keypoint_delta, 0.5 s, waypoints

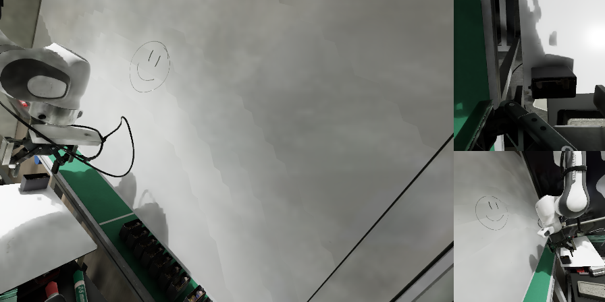R -387 409 473, -2 100 -3, -49 -3 -87, 77. Camera 511, 12 23 97, 89 -45 0

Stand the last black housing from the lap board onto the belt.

R503519502499500496506501503
